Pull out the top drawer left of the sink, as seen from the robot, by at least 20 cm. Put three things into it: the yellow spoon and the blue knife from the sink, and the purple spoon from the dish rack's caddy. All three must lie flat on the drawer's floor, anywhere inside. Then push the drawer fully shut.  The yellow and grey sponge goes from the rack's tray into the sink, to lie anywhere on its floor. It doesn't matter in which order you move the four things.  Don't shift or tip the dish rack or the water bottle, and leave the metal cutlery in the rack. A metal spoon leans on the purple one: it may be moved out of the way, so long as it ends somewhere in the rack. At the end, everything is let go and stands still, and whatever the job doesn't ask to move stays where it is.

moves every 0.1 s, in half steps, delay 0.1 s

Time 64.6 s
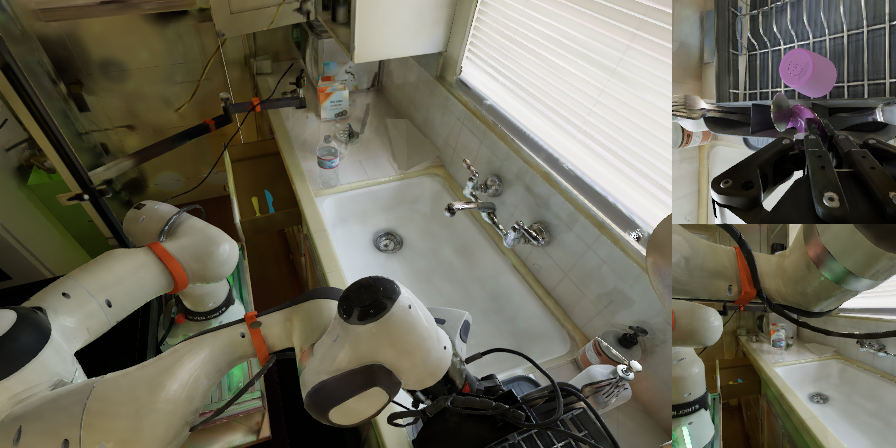C547 R563654285556581484419550469005e408616285

R464416475487504523496
R462416474488504521496
R462418481488504518496
R460422487489504517496
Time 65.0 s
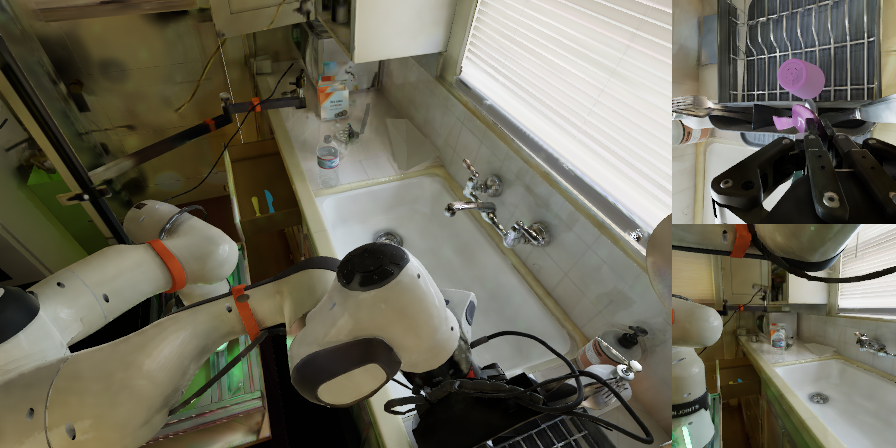C547 R558642284551584481416544468005e407609287

R455428513490506515496
R450430534491506513496
R453444541492506512496
R456458540493506510496
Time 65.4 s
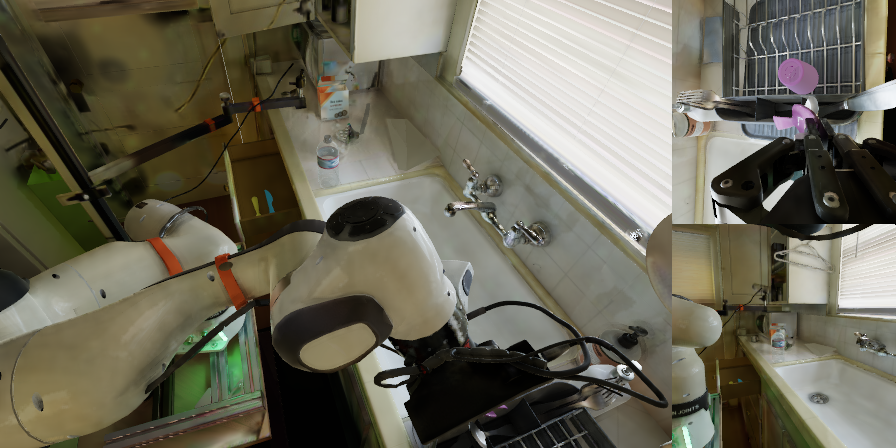C547 R553630287548585480415541467005e405605289

R468478522493508510496
R477492506494508508496
R483498496495508507496
R486500493497508508496
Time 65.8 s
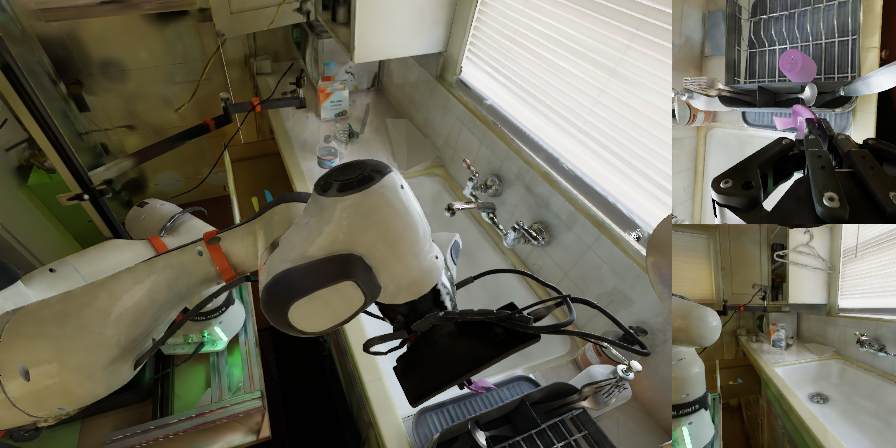C547 R550626292548586479415539465004e404602291

R487498491497508508496
R487498491495508507496
R491496492497508505496
R495494494498506503496
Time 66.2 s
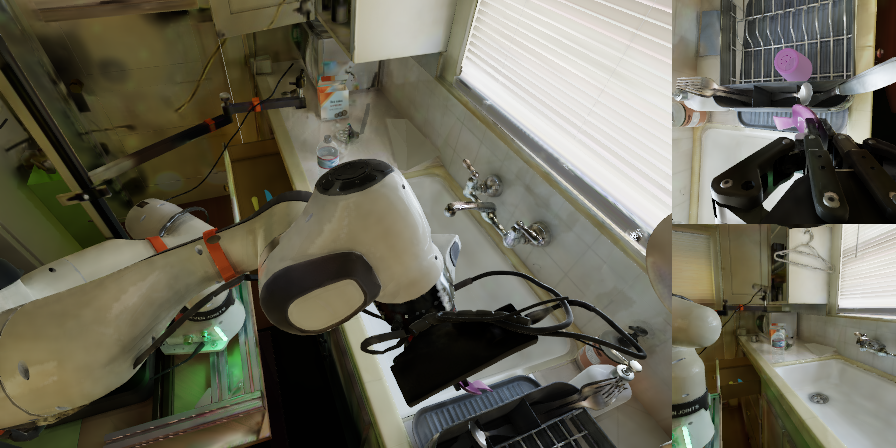C547 R548627292546586478414537466004e404601291

R499494494
R501496496
R502498497
R502498497
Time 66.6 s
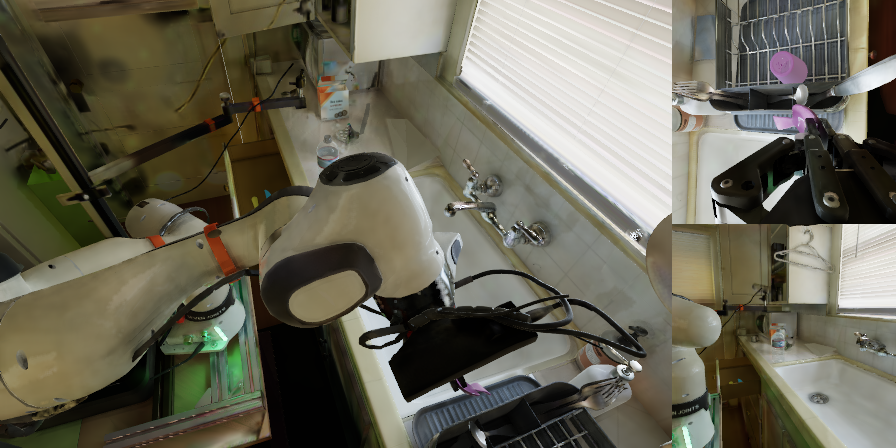C547 R548626291544587476412536468004e404600292

hold
hold
hold
hold
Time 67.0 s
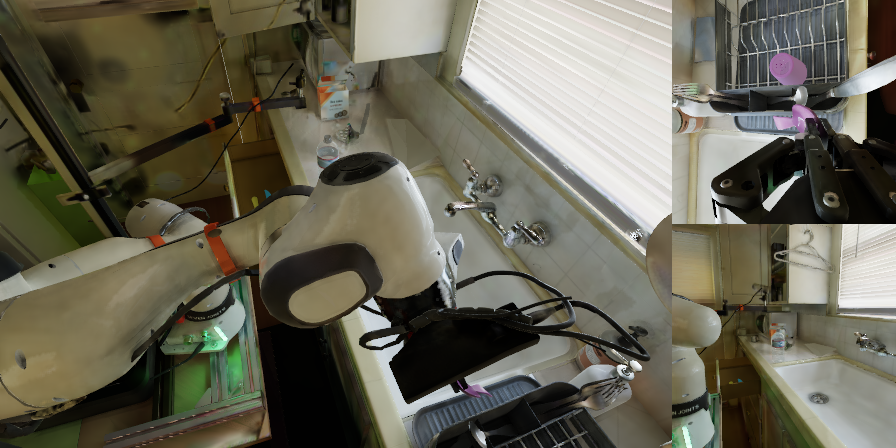C547 R548626291544587476412536468004e404600292

hold
R500522517501496498496
R499542533504494498496
R498580564507488497496
R497612590509484494496
R497636614514480490496
R496646626515478486496
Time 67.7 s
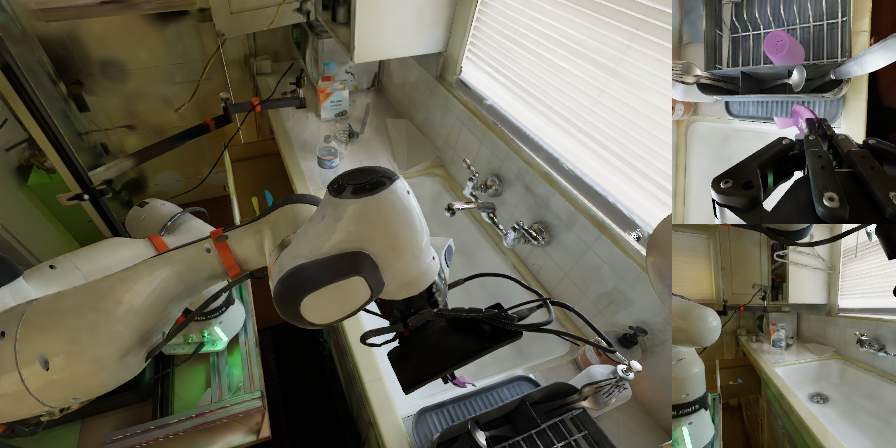C547 R547637298541589480412533465004e404601292

R495648632516476484496e475604466
R495646639515476481496e479604466
R496636648518476481496
R498628656521476480496
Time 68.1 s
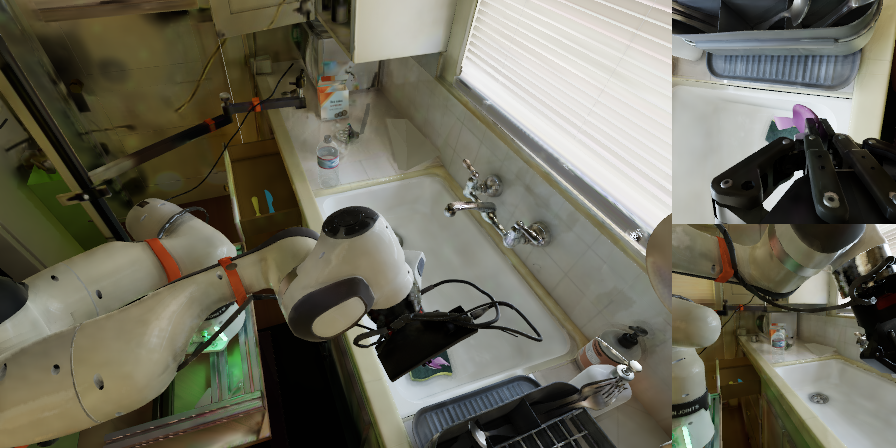C547 R545662314543590488415535460004e403609288

R497608667521478483496
R499590679521480483496
R497564692522484486496e555536477
R495546702522488489496e572524479
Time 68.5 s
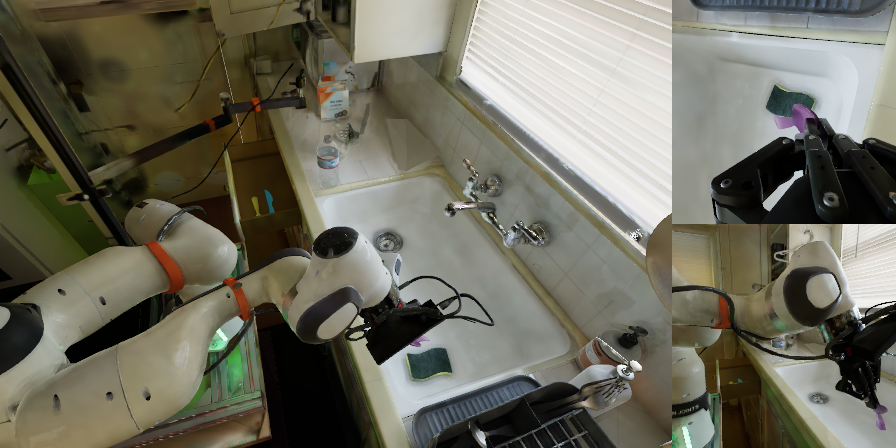C547 R543681333545589499419540456004e406617285

R491524712524492493496
R488510717523494494496
R485498720524496497496
R483494721523496499496
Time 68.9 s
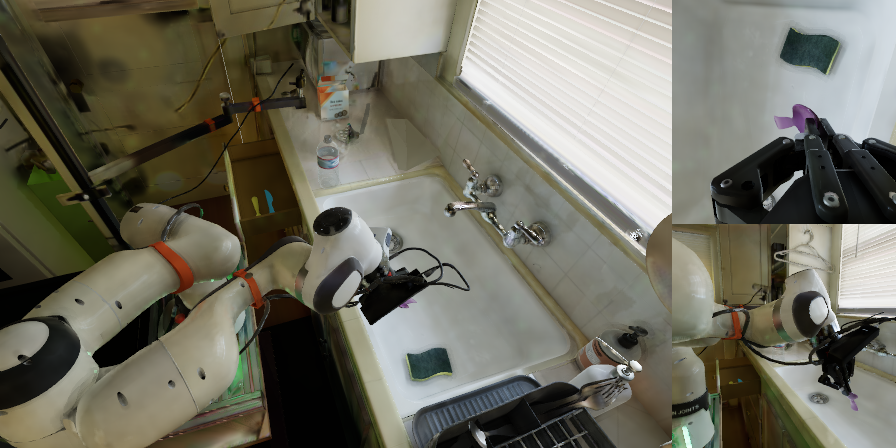C547 R541687361543590509420543459004e419619283

R469490712522496503496
R456486703522496507496
R436476686520492514496
R418466674521490522496
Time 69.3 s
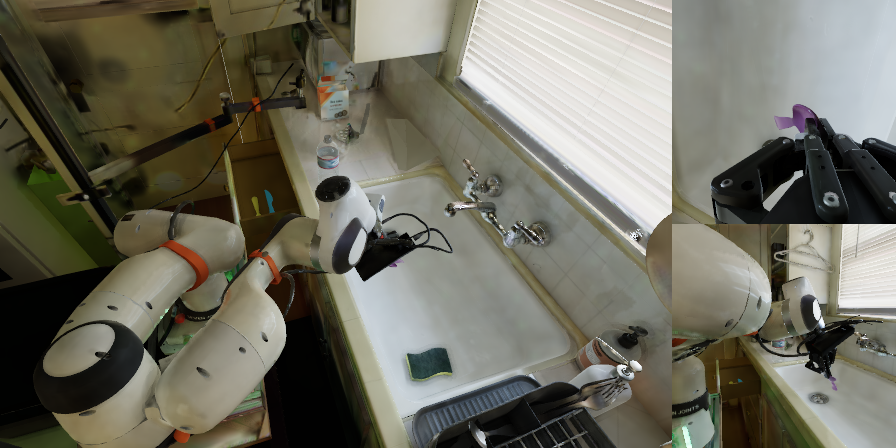C547 R536687390539590520418543463004e438619283

R397454658521486529496
R384446646522482535496
R366438636525478541496
R353432630524476546496e564526520
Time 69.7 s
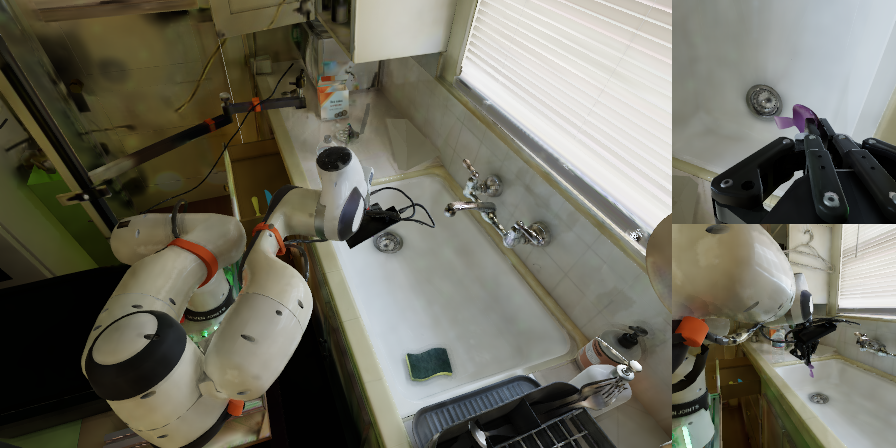C547 R521683412521593530413532462004e452618287

R345430627526474547496e567532522
R342432625526474547496
R344448626525474541496
R344462629523474537496
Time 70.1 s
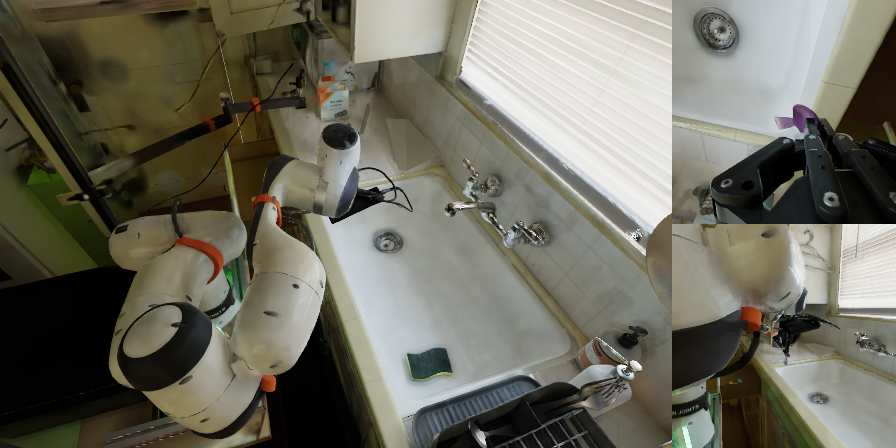C547 R499675429493591540412513455004e462618291

R344484636520476531496e609524564
R344504643518478527496e618514586
R351528648515482520496
R358546648513486513496
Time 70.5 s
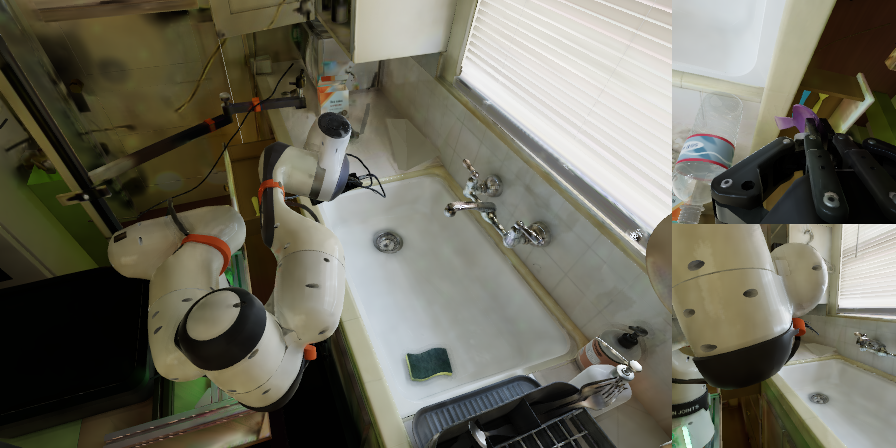C547 R477674447473586544416501447004e477620301

R375568647509492504496
R389580649507496500496
R396588649505498496496e604482699
R399590651506498495496e589496713
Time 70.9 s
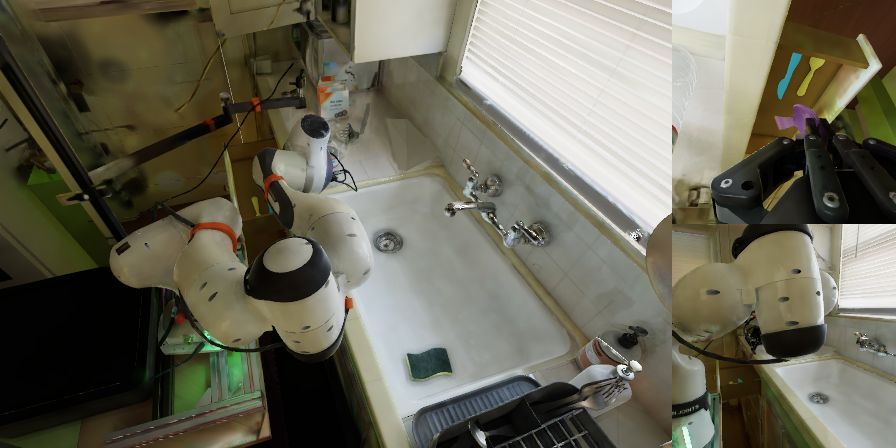C547 R459685467466583545417496444004e494619321

R395590654509498494496
R391588656509498497496
R388588654508498498496
R386588652510498500496
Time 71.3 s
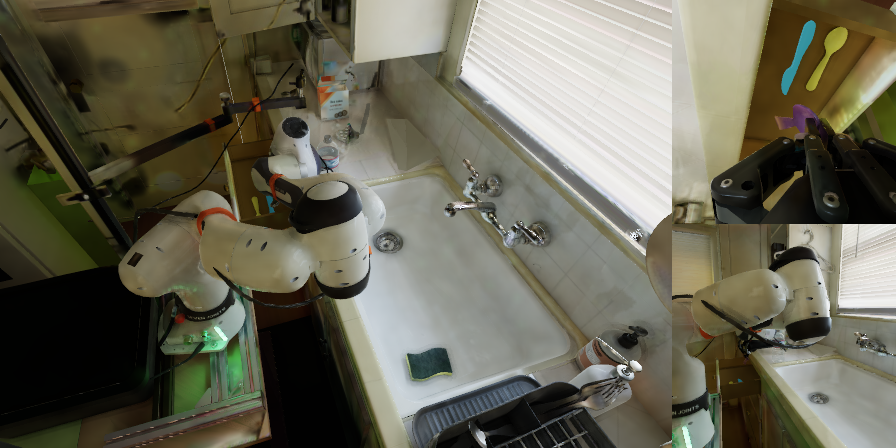C547 R447700488469584544416498445004e505621352

R381586653512500501496
R373586653511502502496
R374578646509510504496
R377572641508518503496
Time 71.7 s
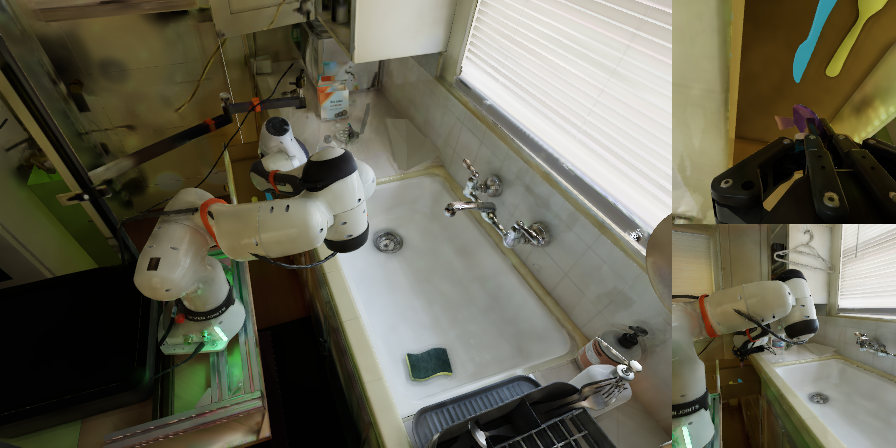C547 R435713509474585546415502448004e504626381

R394558612506520502496
R411548584503518499496e448542608
R432534546502510501496e465526568
R452526518
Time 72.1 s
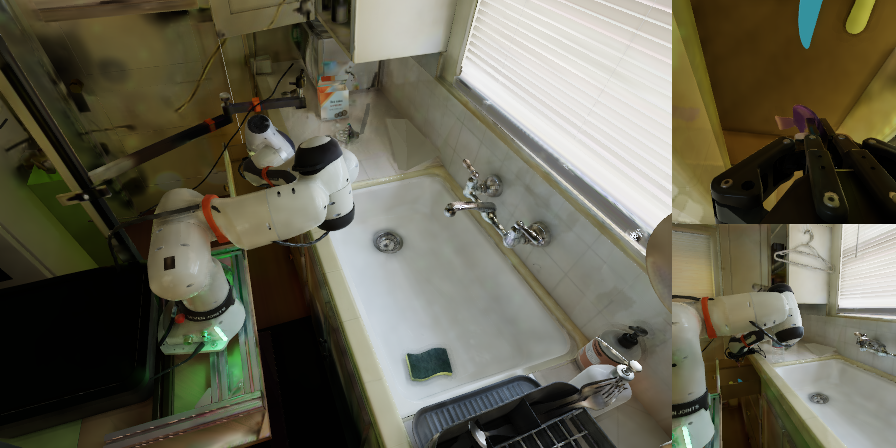C547 R425719527481585550409504458004e498632400

R462520498
R465518488
R460518485503494502496
R456518482503494502496
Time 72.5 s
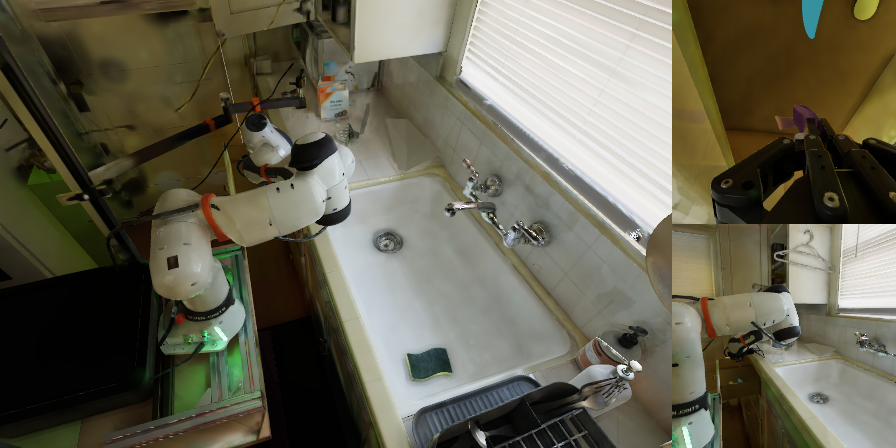C547 R425720530483585550408504461004e495633404

R456514482502494504496
R463510487502496504496
R477504494
R491498499
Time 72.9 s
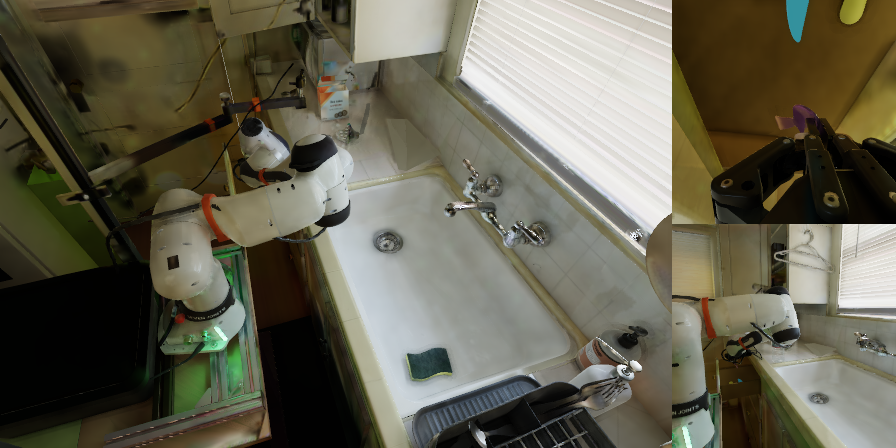C547 R420722528481584551409504459004e495634405

hold
R503496502
R503496502
R504496501
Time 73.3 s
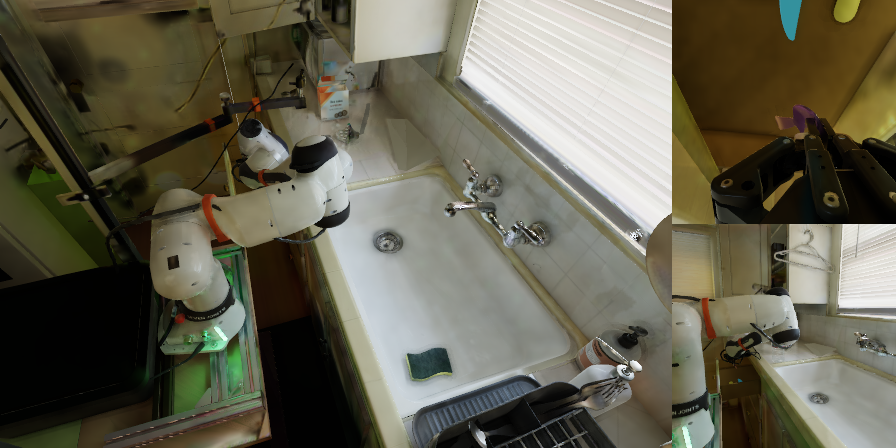C547 R419723528480584551409504459004e495635405

R504498501
R504498501
R504498501
hold
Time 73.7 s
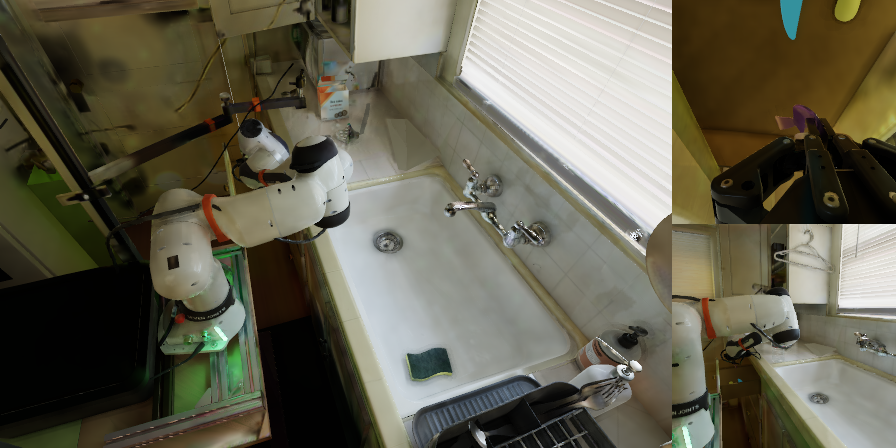C547 R419722528480584551409504459004e495635405

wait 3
R492514516498504499496
R482528534498512496496
R474548545498516496496
R468564553496518495496e445516574
